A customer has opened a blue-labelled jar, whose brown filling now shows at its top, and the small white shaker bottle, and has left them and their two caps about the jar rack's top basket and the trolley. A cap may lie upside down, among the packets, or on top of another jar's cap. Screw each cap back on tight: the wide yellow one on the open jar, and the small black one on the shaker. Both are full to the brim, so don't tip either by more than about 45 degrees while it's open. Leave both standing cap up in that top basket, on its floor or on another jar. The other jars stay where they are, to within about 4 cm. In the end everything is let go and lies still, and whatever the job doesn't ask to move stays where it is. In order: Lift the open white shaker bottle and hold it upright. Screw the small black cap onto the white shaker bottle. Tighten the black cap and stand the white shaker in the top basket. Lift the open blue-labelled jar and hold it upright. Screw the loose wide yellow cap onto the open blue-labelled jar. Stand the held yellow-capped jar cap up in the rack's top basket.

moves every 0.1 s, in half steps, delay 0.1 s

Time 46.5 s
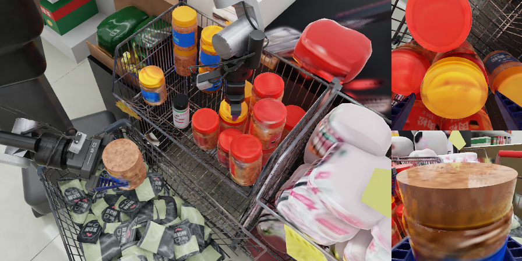C558 R461688340598504482482506402086e332652360 L531704399499600499501501600102e497578423

L503520497
L501508501
hold
hold
hold
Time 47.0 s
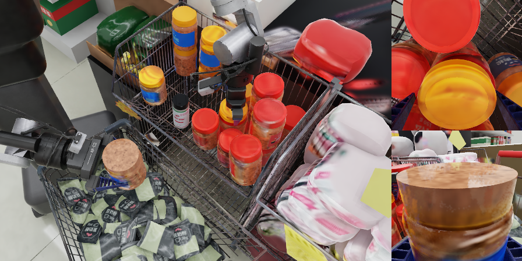C558 R461688340598504482482506402086e332652360 L532706399500600498501502600102e497582423

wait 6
L497502500501500501460
L497502500501500501460
L499500493499500499460
L499500493499500499460
L499500493497500500460
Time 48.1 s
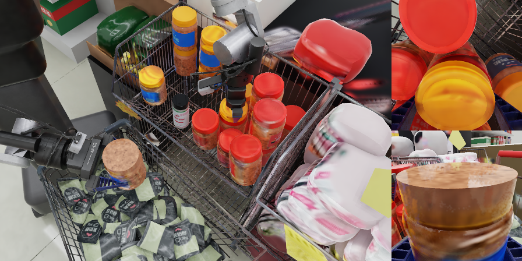C558 R461688340598504482482506402086e332652360 L532707400500600500500500600088e498582423

L499500493499500501460
L499500493
L499500493
L499500493
L499500493
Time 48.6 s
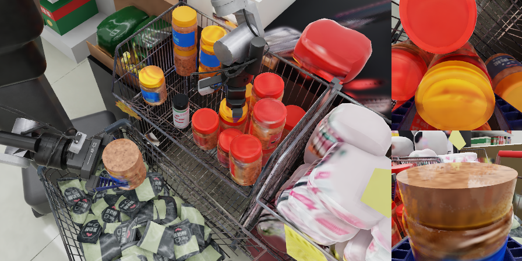C558 R461688340598504482482506402086e332652360 L532707400499600500500500600088e497580423

L499500493
L499500493
L499500493
L499500493
L499500493
L486482492500508500490
L474464489501514501490
L462438485504536504490
L447426479506554508490
L442424457504560510490
L439428443504560510490
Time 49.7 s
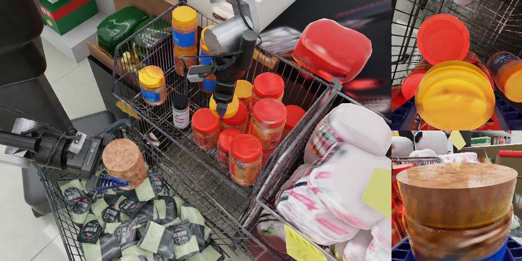C558 R461688340598504482482506402086e332652360 L520693395494600505535498594088e496570423

L438430429503560511490
L440432424503560511490
L440434421502560510490
L438436420500558511490
L434442422499558513490
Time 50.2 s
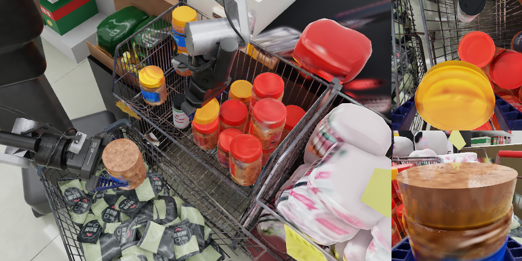C558 R461688340598504482482506402086e332652360 L503676378487598514579502562088e496567420

L434444422496560510490
L428450424494560509490
L426452427494560509490
L423458430493562507490
L420460430490562507490
